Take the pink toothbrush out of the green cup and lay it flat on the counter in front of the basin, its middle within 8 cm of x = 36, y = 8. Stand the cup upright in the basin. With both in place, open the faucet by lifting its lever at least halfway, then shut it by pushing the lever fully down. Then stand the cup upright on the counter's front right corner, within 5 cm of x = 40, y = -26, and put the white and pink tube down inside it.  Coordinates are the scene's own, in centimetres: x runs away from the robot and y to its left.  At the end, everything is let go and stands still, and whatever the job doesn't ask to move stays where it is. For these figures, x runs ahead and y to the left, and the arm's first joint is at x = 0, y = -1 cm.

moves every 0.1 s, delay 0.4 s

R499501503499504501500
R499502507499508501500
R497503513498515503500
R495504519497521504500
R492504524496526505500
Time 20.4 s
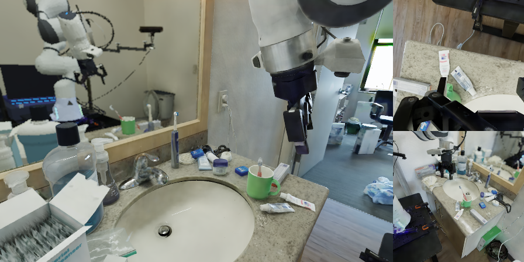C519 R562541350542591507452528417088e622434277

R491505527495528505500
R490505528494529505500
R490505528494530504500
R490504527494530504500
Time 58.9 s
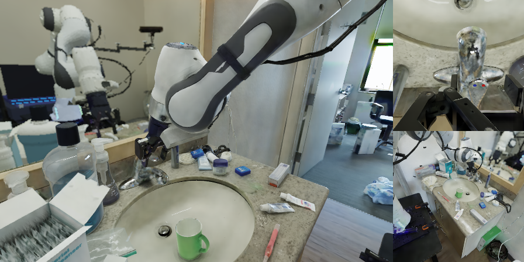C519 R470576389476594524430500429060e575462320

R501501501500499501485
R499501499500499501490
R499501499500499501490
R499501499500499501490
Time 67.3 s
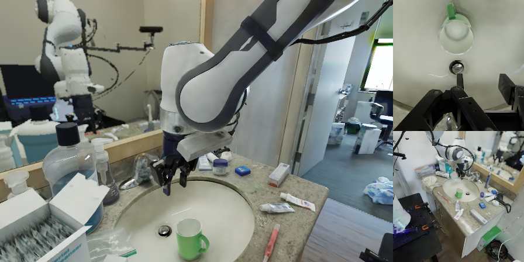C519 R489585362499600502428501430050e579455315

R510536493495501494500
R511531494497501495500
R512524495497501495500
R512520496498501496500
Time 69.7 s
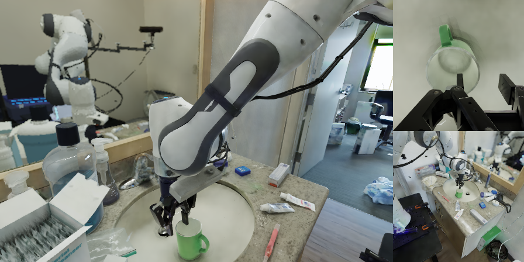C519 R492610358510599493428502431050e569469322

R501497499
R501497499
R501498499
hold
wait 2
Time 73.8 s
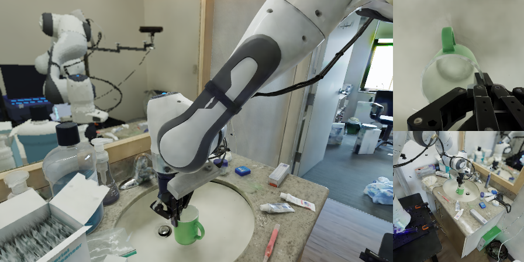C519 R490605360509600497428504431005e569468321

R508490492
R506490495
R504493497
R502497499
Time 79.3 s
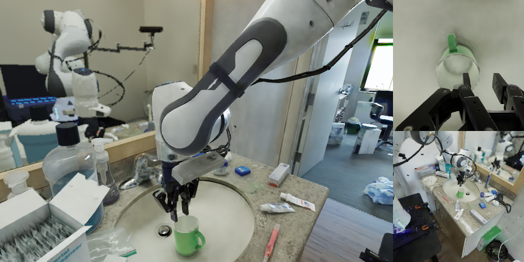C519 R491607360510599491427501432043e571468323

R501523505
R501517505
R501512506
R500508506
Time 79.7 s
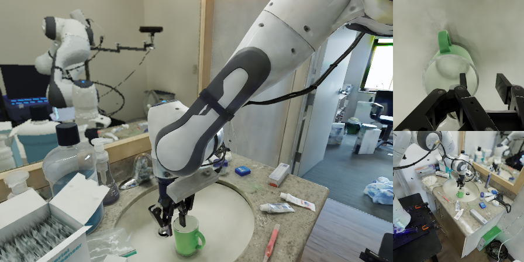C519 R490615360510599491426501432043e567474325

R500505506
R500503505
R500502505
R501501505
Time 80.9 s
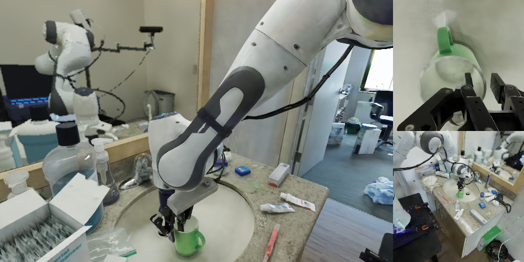C519 R491620362510599493427503432015e565478325

R501500499500500500495
R501500499500500500495
hold
hold
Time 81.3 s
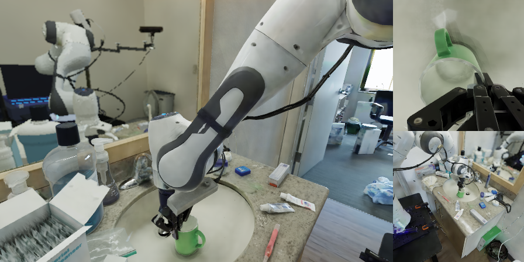C519 R490620362510599494427503432005e565477325

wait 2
R501483499
R501466499
R501453499
R503444497
R506454494
R507469492
R508483491497500498495
R508491491497501498495
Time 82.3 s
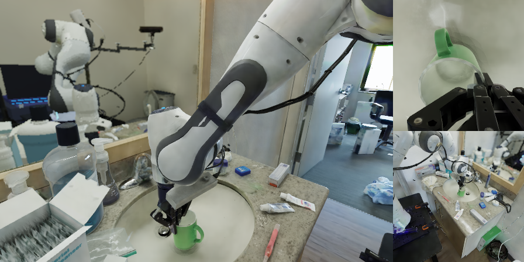C519 R489613364509600496427503432005e567474324

R507494492497501498495
R505493493497501499495
R503492494497501499495
R502492496
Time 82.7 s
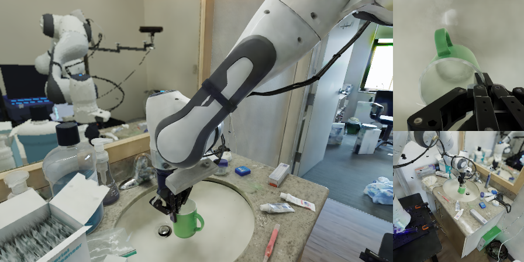C519 R490607363510599496427504432005e569470322

R502494498
R501497500
hold
R500502500
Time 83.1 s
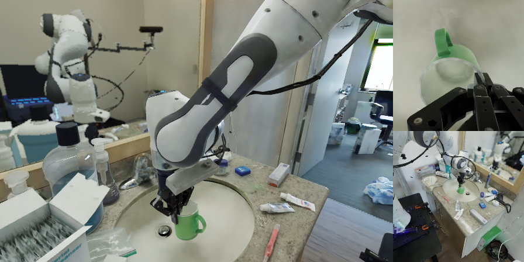C519 R490606361511599494426504432005e569469322

R500502500
R499502500
R499501501
R498501501
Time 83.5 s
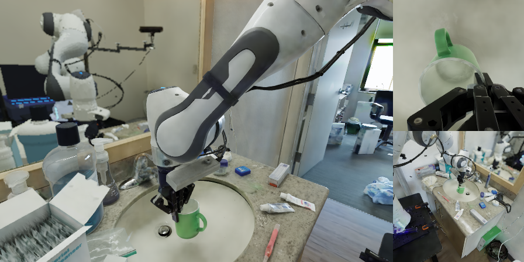C519 R491605361511599494426504433005e570468322

R498501501
R498501501
R498501501
R498501501
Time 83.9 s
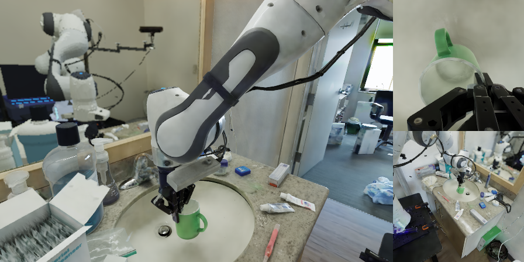C519 R491605361511599493427504432005e570468322

R498501501
R498501501
R498501501
R498501501
R498501501
R505484504
R511468506
R520446508
R529429507
R541422506500499499495
R550422505
R562433507501498499495
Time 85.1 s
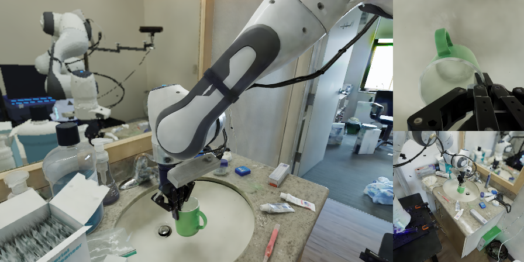C519 R491598364509599493426503432005e574463321

R570444509501497500495
R570462508501497500495
R567476507501497500495
R562485506501497500495
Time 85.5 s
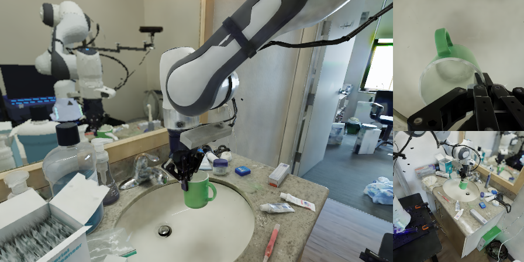C519 R502576370509599494427502431005e584453316

R546491502
R543495504502498501495
R543498507502497502495
R548499510503497502495
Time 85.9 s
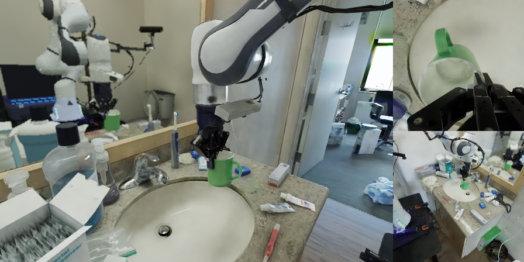C519 R519568374509599494429502429005e594445311

R541499508503498502495
R542498508503498502495
R543498508503497502495
R547498510503497502495
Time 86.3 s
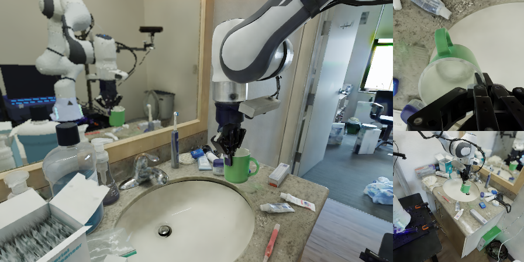C519 R529568377509599495431502427005e599442308

R539498508502498502495
R540498508502498502495
R541498508503497502495
R546499510503497502495
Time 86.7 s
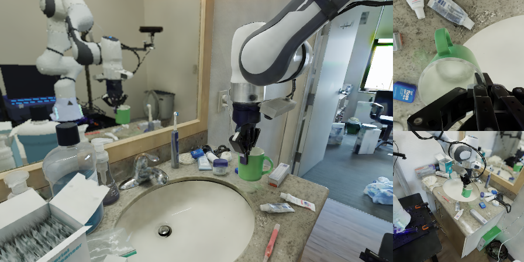C519 R541569381508600496433502426005e603440306

R538498507503498502495
R540498508503498502495
R541498509503497502495
R545499510503497502495
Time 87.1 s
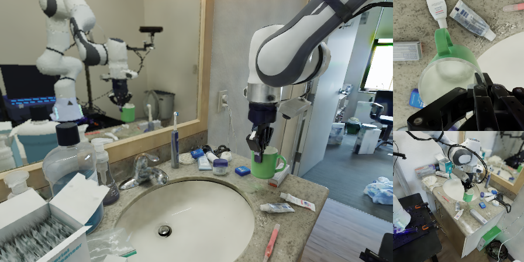C519 R552569385507600497435502424005e607439305

R537498507503498502495
R538499508503498502495
R539500508503497503495
R544501510503497503495
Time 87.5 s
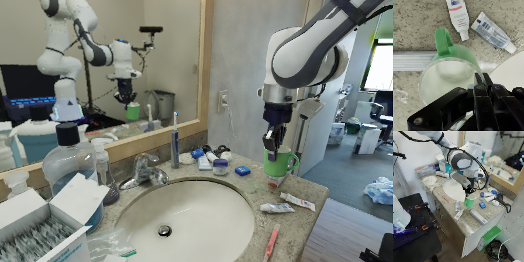C519 R564570389506600498437502422005e610438304

R536501508502498502495
R535507507502498502495
R533514508503498502495
R532518507503498502495
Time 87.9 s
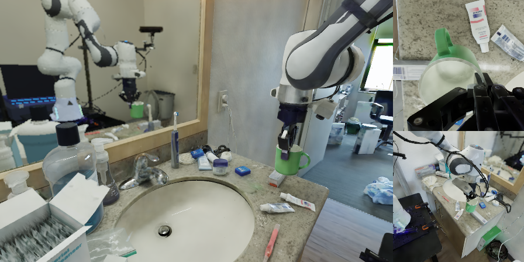C519 R577571393504600500439502421005e613438303

R528525507
R522527506
R515527505
R510522504
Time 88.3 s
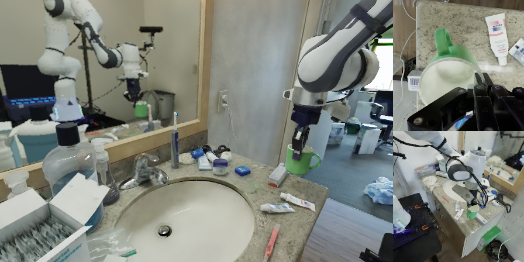C519 R587574396502600501440502420005e614438305

R507519503
R506516503
R505513503
R505512502501499500495
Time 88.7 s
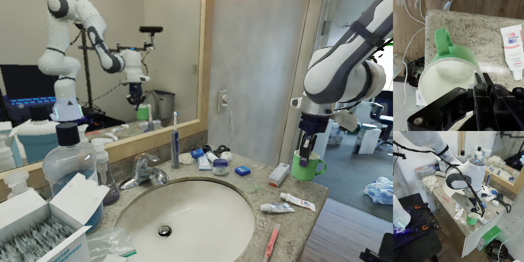C519 R591581397502600501441502419005e614439309

R505511502
R505511503
R505509503
R504508503
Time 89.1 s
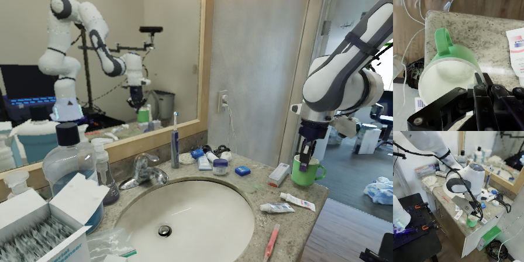C519 R592584397502600501441502419005e613441312

R504506503
R503504503
R503503503
R503502503
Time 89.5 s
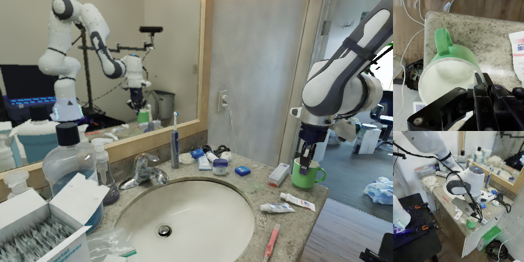C519 R592586397502600501442502419005e613441313

R503502503
R503502502
R502502501
hold
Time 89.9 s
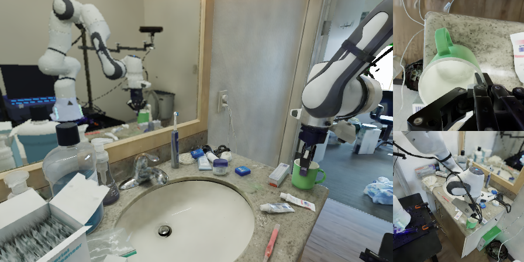C519 R593587397502600501442502419005e613442314

hold
hold
R500501498
R500501498
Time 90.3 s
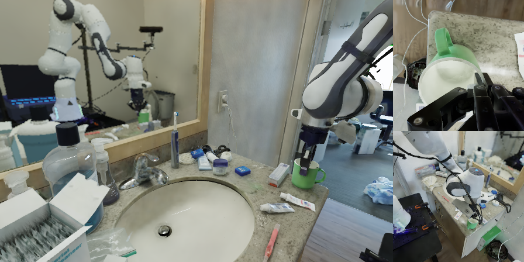C519 R593587398502600502442503419005e613442314

R500501498
R500501498500500500530
R500501498500500500530
R500500498500500500528
R499499500500500500519
R499498502501500500509
R499498502
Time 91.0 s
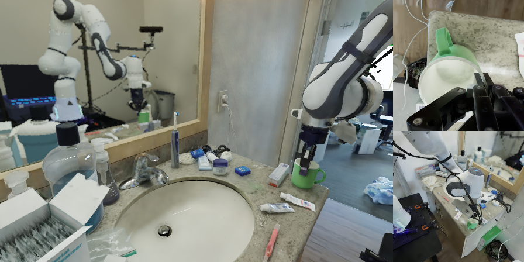C519 R593588398502600502442503419016e613442314

R499498502
hold
hold
hold
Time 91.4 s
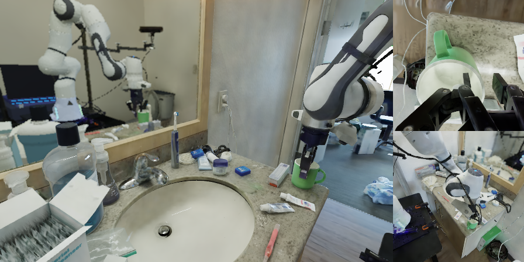C519 R593588398502600502442503419035e613442314

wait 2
R499480499
R499462499
R498457484499494500513
R497458469497489500513
R498468461497487500511
R498490454497487500509
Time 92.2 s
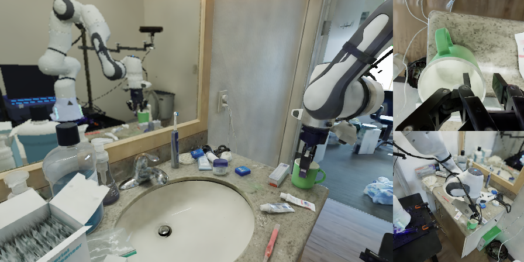C519 R593584399501600503442504419036e614440310

R498508452497488500508
R498519454497489500506
R497525464498492500500
R497525473499495500500
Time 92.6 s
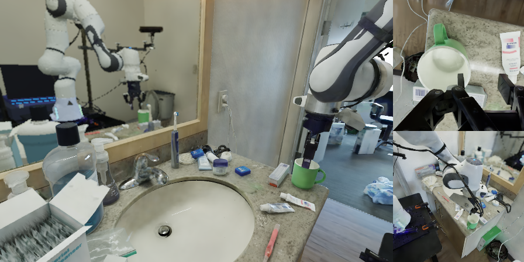C519 R591576391501600502451502413053e616437302

R498523481500497501500
R498519487
R498518491
R498516493
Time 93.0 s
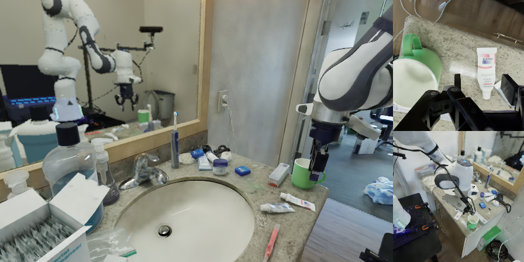C519 R591581381501600500458500409055e617436299

R497515494
R497514494
R497514494
R497513495
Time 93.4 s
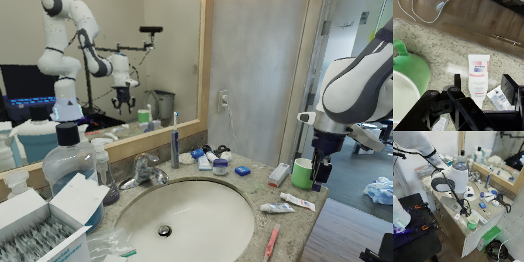C519 R591586378501600501459501409055e616437300

R498511496
R498509497
R498508497
R498507497
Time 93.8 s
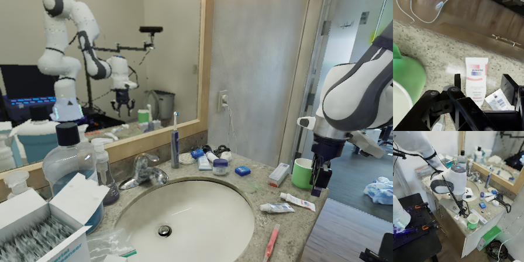C519 R590589376501600501459501409055e615437302

R498506497
R498505498
R498504498
R498504498
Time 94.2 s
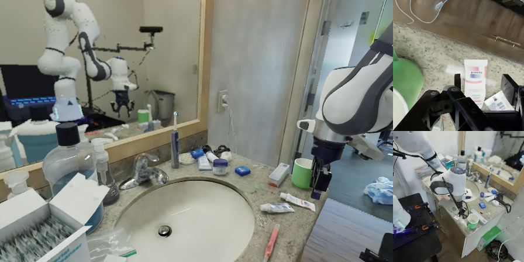C519 R590590376501600501459501409055e615438304

R498503498
R499503499
hold
hold
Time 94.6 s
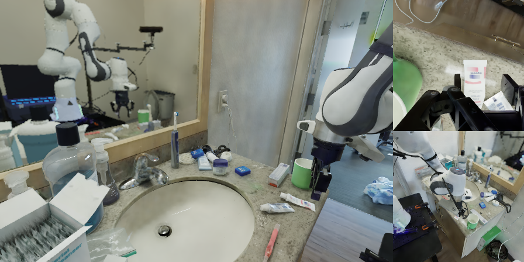C519 R590591375500600500459501409055e614438304

hold
hold
hold
R500502502
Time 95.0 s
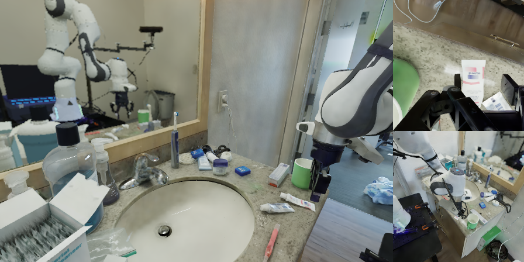C519 R590592375500600500459500409055e614438305

R500505502499499500500
R501506503
R501509504
R500510506
R500509507500499500500
R500510507
R500510507
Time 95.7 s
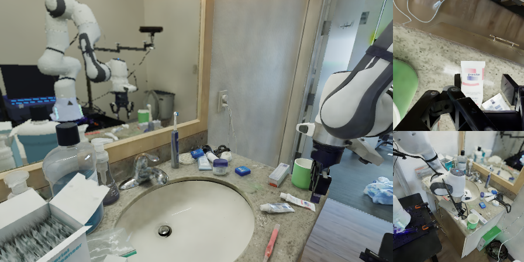C519 R590593375500600500460500408055e614438306

R500509506
R500510505
R500510505
R499509505
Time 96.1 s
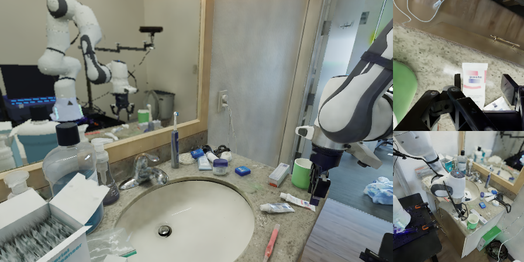C519 R590596375500600500461500408055e612440309

R499510505
R499510505
R500509505
R500508505
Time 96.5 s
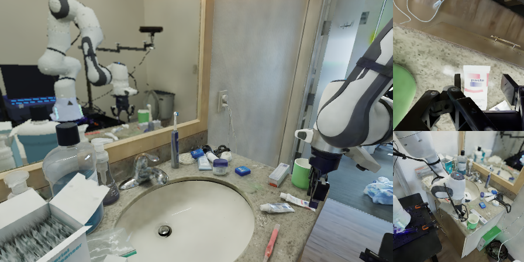C519 R590598375500600500461500408055e611441311

R500508505
R500507505
R499507504
R499507504
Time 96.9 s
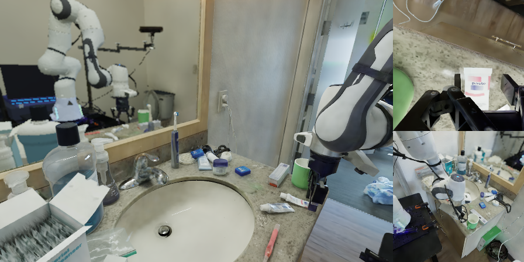C519 R590601376500600500461500408055e610442314

R499507504
R499507504
R500507505
R500509504
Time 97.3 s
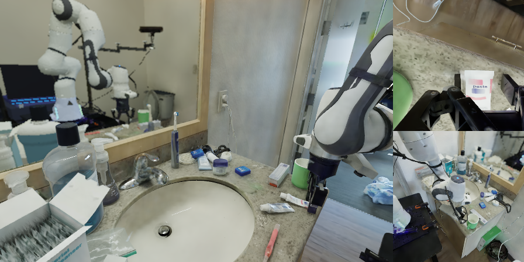C519 R590602375500600500461500408055e610443315

R500511504
R500500500
hold
hold
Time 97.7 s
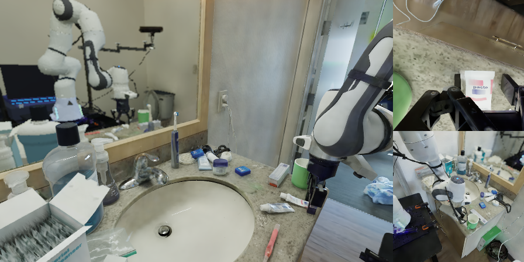C519 R590603376500600500461500408055e610443315

hold
R500500500500500500460
R500500500500500500460
R500499500500500500460
R500500500
R500500500500500500507
R500500500500500500507
R500500500500500500507
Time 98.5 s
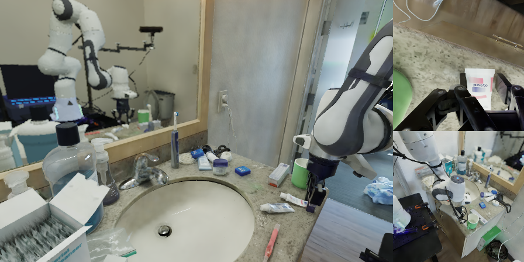C519 R589602376499600501461500408036e610443315

hold
R500500500500500500460
R500500500500500500460
R500500500500500500460
